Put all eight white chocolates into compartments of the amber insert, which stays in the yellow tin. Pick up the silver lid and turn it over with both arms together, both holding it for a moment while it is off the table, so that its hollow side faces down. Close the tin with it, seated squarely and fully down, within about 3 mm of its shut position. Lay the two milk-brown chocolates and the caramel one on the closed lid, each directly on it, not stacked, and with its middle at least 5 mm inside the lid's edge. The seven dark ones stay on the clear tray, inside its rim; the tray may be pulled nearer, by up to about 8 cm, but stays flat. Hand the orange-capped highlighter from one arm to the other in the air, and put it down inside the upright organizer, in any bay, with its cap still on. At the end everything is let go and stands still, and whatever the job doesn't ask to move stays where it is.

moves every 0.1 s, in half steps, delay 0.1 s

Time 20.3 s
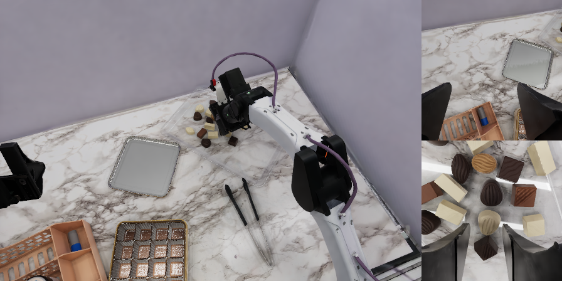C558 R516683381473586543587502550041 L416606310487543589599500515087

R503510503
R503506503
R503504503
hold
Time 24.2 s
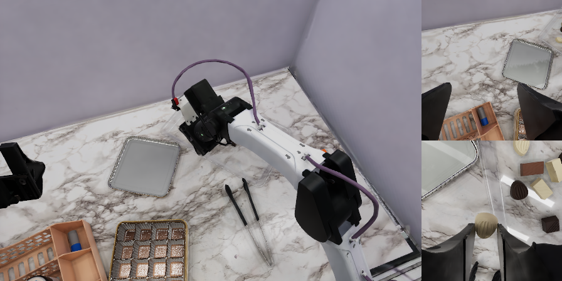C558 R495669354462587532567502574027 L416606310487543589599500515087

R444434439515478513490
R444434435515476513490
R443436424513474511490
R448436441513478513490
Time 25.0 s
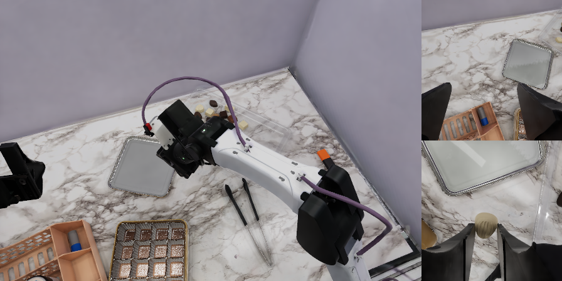C558 R482666335456586524550502586027 L416606310487543589599500515087

R451442433512478515490
R454446430512478515490
R451448418512474515490
R459448434510480514490
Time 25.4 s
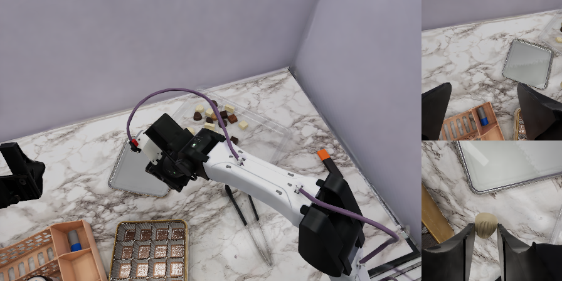C558 R477665325453586520541502591027 L416606310487543589599500515087

R456446429509478516490
R456448429509478516490
R455450415509476516490
R464450431509480516490
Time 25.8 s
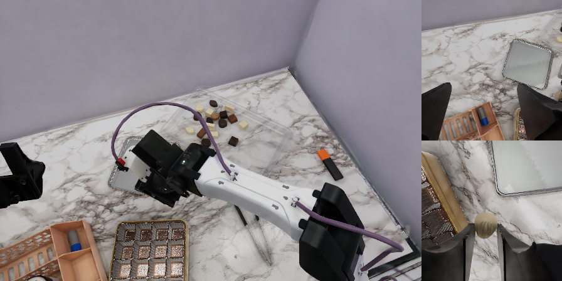C558 R472665315451586515532502595027 L416606310487543589599500515087

R462452424509478516490
R464452425509478516490
R460454413508476515490
R466454432508482515490
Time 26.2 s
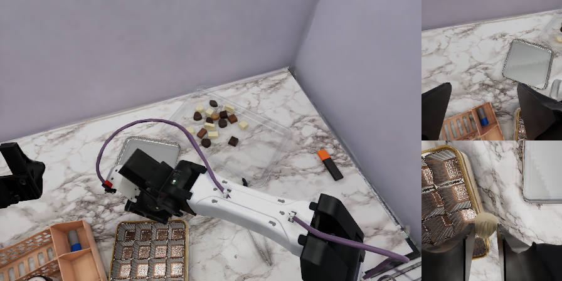C558 R467665304449586510522502598027 L416606310487543589599500515087

R467454423507480517490
R472456421507480517490
R471458410507476517490
R473454428507480517490
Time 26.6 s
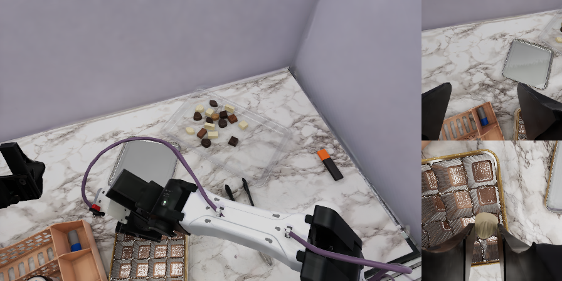C558 R464666295449586506514502599027 L416606310487543589599500515087

R473456428505480516490
R479458438505484516490
R481460437506484515490
R484462440506484515490
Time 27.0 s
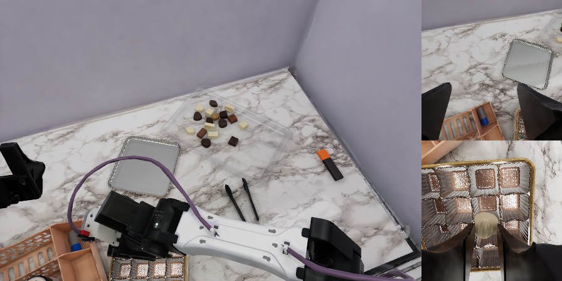C558 R461666284448586501504502600027 L416606310487543589599500515087

R484458448505486516490
R487464464504490514490
R491470476502494513490
R491472482503496511490
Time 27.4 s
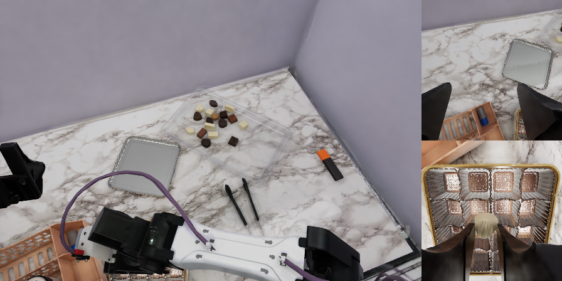C558 R460667278449586498499502600027 L416606310487543589599500515087

R492478480503494511490
R492482478503494509490
R491488476501494509490
R491490476502494507490
R492488480502494507490
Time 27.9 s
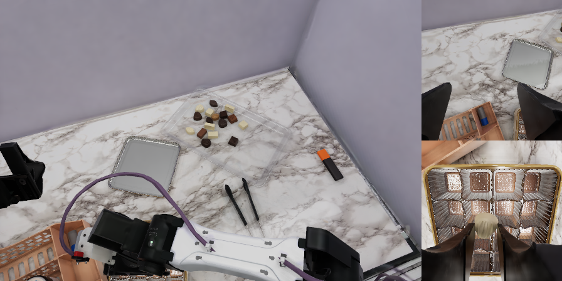C558 R460668277449586498498501600027 L416606310487543589599500515087

R493488483502496507490
R492488485502496507490
R492488485502496507490
R492488485501496509490
R494488485502496507490
R495488490502498507490
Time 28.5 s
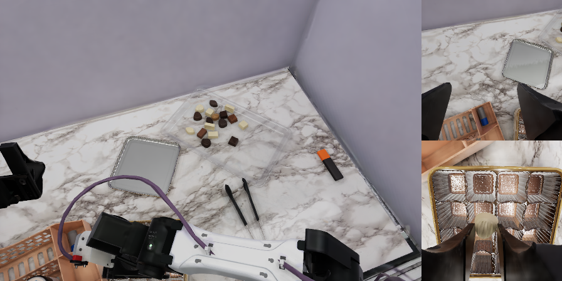C558 R459668275448586497497501600027 L416606310487543589599500515087

R495480496502498507490
R495476503502500507490
R499478504
R499484502
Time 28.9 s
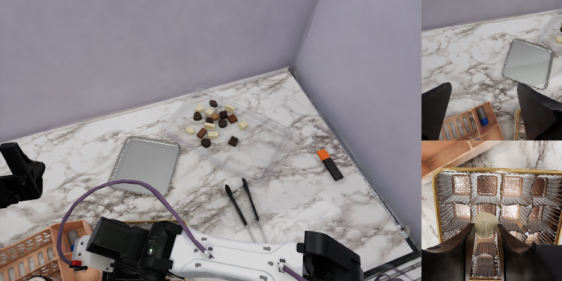C558 R459668274447585497495501600027 L416606310487543589599500515087

R501492503
hold
R503506503
R504506501
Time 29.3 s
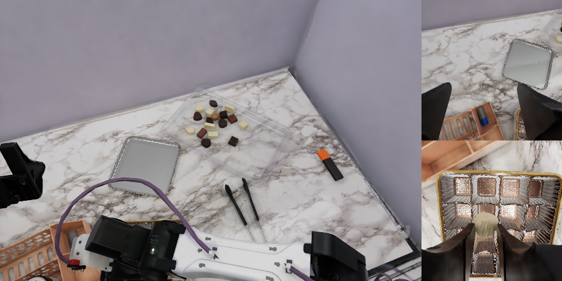C558 R459666274445584497495500600027 L416606310487543589599500515087

R502506501
R502506501
R502506501
R501506503
R502506501
R502506501
R502506501
R502506501
R502506501
R502504501
R499518497
R497528495497500495490
R496528494
R497536497498502493490
R497540495498502493490
R496538494498502493490
R497538497498502493490
R497538497498502493490
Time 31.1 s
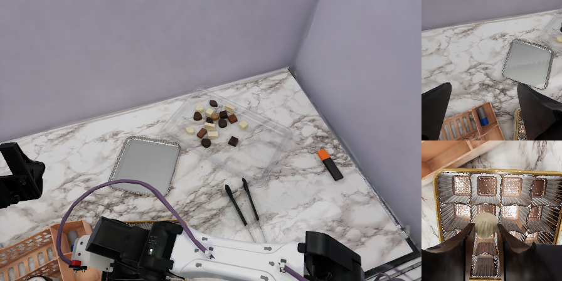C558 R459668274447585497495501600027 L416606310487543589599500515087

R497534497
R495532496
R495530496
R495528496
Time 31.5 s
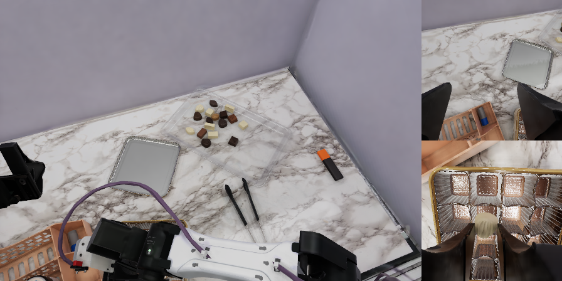C558 R459671274449586496495501600027 L416606310487543589599500515087

R494528498
R494526498
R495526496
R495526496
R495526496
R497524497
R499516497
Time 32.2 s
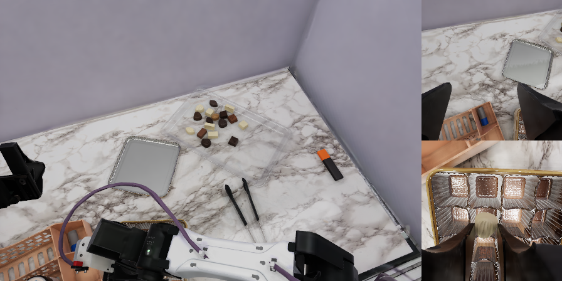C558 R459673274449586496495501600027 L416606310487543589599500515087

R499504497
R496496499
R498494499
R500496500
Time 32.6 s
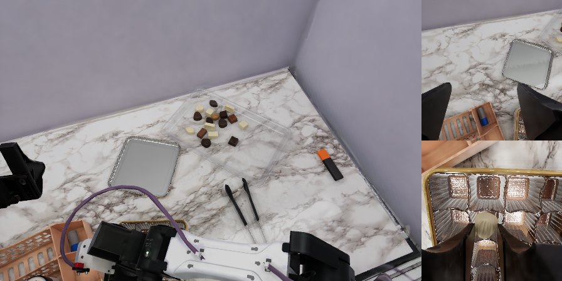C558 R458675274450586496496502600027 L416606310487543589599500515087

R500496500
R500496500
R500496500
R500496500
hold
R500496500
R500496500
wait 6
R500496500498500499514
R502496501498500499505
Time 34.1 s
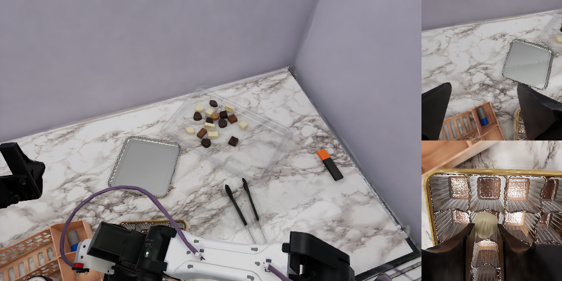C558 R458675273450586496496502600027 L416606310487543589599500515087

R500496500
R499496502500500500495
R499496502
R499496504
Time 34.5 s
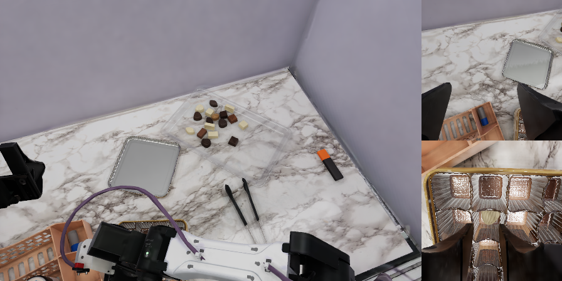C558 R459675273450587496496502600032 L416606310487543589599500515087

R499496504
R497496503
R497496503
R497470503503500505500
R499444502503500511500
R501418503503500516500
R501394503503500522500
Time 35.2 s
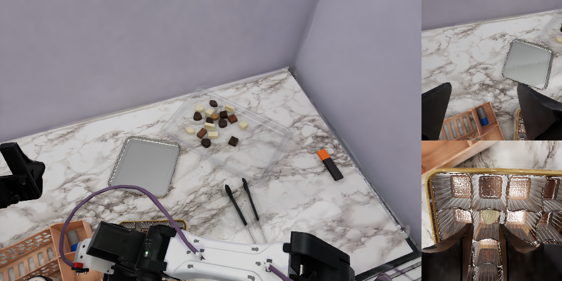C558 R459674273450587496496502600032 L416606310487543589599500515087

R501384528505504523500
R502392551505508523500
R507426574504512514500
R514460596502516507500
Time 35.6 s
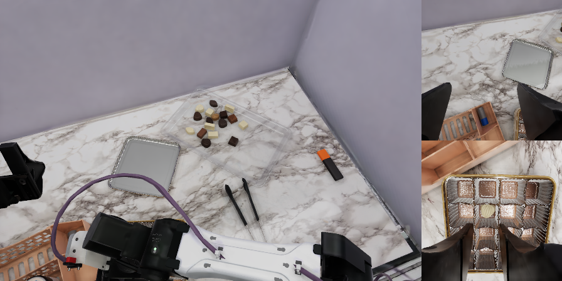C558 R458660276442581499498500600032 L416606310487543589599500515087

R521480602499518502500
R515488570499510502500
R512496565500508500500
R514506566499508497500
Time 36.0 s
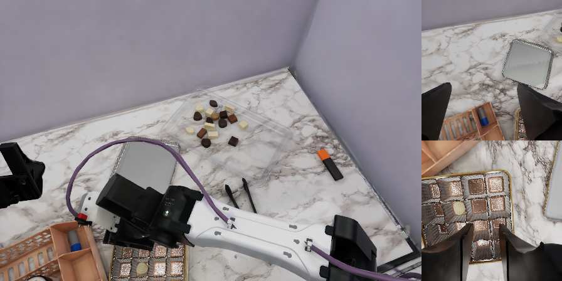C558 R460655291440580506509499600032 L416606310487543589599500515087

R517510582499510497500
R515518570499508497500
R521526575497508495500
R523526571498508493500
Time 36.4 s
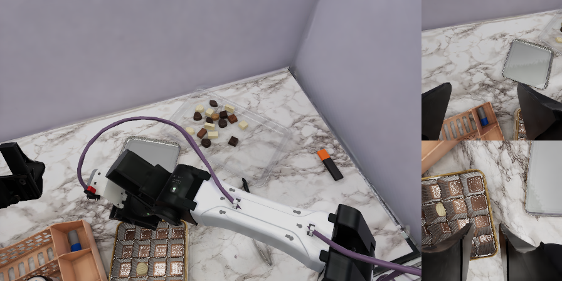C558 R462653302440579511517499599032 L416606310487543589599500515087

R523524582497508495500
R520520566497506495500
R525522570497508495500
R530524569497508495500
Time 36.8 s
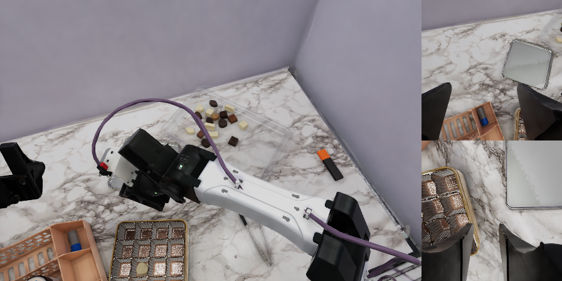C558 R466653313442580515524499597032 L416606310487543589599500515087

R533524578497508497500
R527524564497506497500
R532524568497506497500
R533524566497506497500
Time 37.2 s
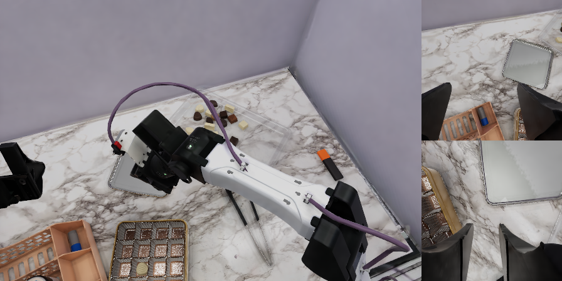C558 R471654323444581519531499595032 L416606310487543589599500515087

R537524573497508497500
R530524561497506497500
R537528565497508497500
R540528564497508497500
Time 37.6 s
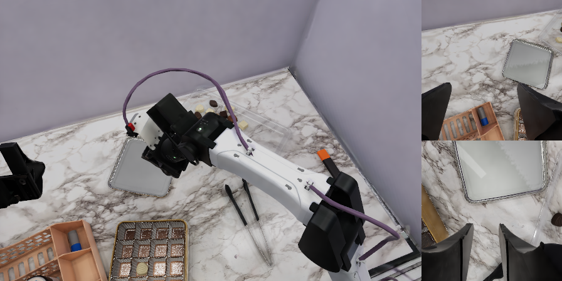C558 R476654333445581522537499593032 L416606310487543589599500515087

R544528570497508497500
R535526558497506497500
R541528560497506497500
R544530559497506497500
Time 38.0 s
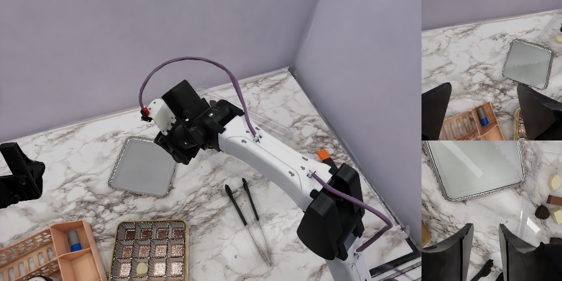C558 R482655343448581526544499590032 L416606310487543589599500515087

R552530566497508497500
R543528554497506497500
R548530558496506499500
R549530556498506499500
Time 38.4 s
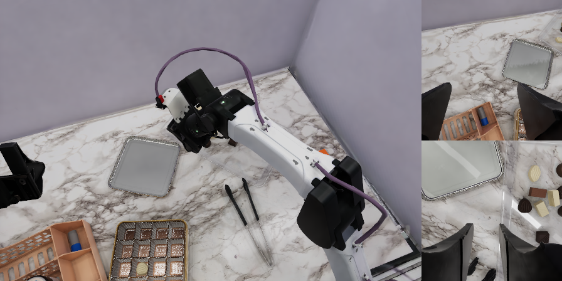C558 R489657352450582529550499587032 L416606310487543589599500515087

R555532563498508499500
R546530551498506499500
R549530554498506499500
R551528555498506499500
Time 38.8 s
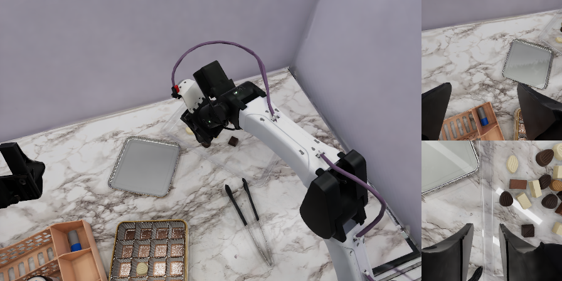C558 R497658360452582532555500583032 L416606310487543589599500515087

R558528561500508500500
R549528550
R556532548498506499500
R557530551498506499500
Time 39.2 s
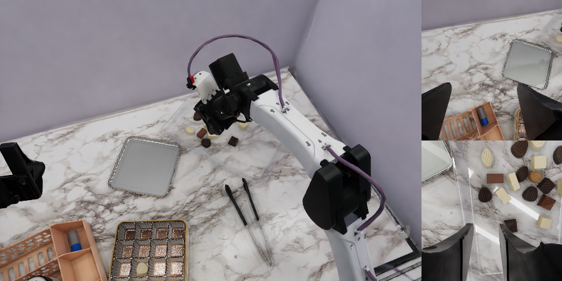C558 R505659368455582535561499579032 L416606310487543589599500515087

R561532556498508499500
R552528547
R559530543498506499500
R563532540496506499500
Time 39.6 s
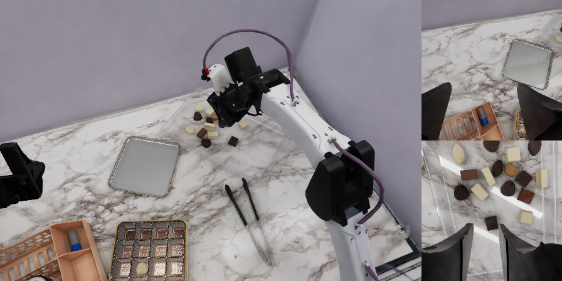C558 R514661375457582539566499575032 L416606310487543589599500515087

R569532546498506499500
R557532538
R558546536494504498500
R547552530494504500500
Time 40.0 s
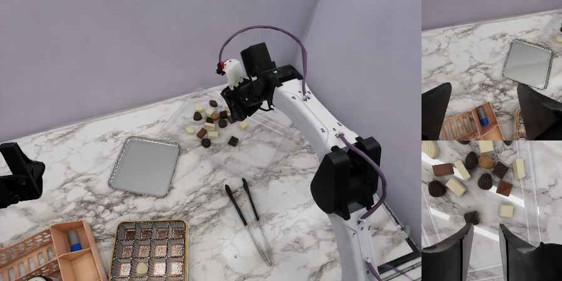C558 R524662381460582541571499571032 L416606310487543589599500515087

R541556528494502500500
R537556523494502500500
R525554519494500500500
R512550515
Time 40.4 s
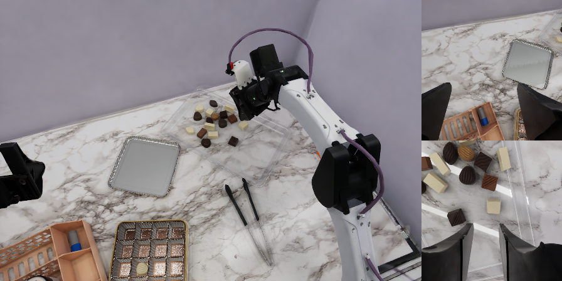C558 R530667385462583541573500568032 L416606310487543589599500515087

R503546511496496501500
R499544510497494501500
R499540510
R501540511497494501500
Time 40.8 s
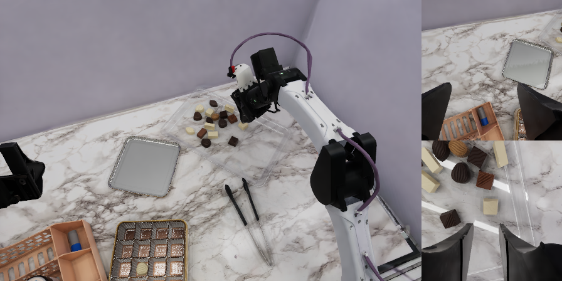C558 R531671385463585539574501567032 L416606310487543589599500515087

R500540513
R501544511
R501538509
R501528509
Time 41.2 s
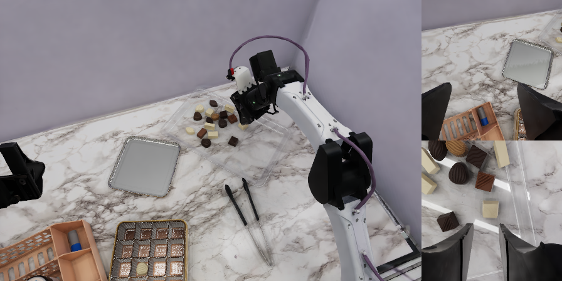C558 R531674385463585538574502568032 L416606310487543589599500515087

R501524509
R501524509
R501524509
R502524507
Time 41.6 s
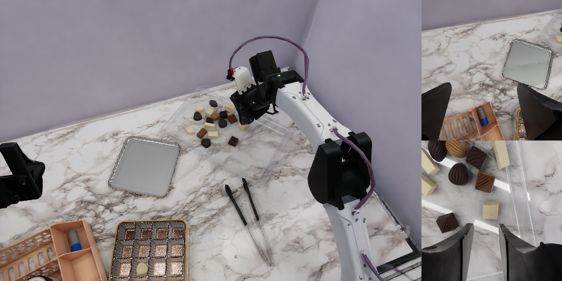C558 R530675386463585538573502568032 L416606310487543589599500515087

R505518504
R504510501
R503504499
R499502496
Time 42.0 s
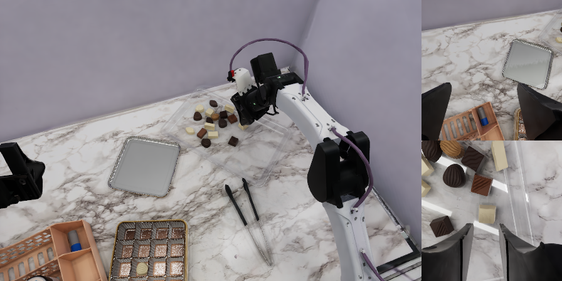C558 R531677387462584538572502569032 L416606310487543589599500515087

R500504494
R500504494
R500502494
hold
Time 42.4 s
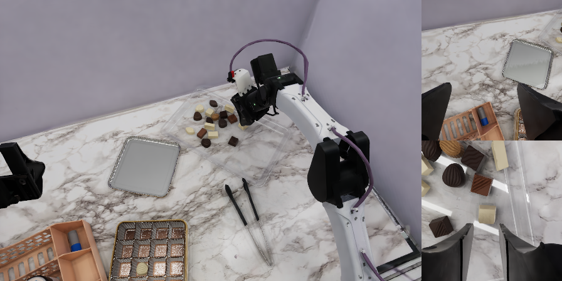C558 R531678387461584537572502569032 L416606310487543589599500515087

R499498497
R499496497
R499494497
R499496497
R499496497
R498494499
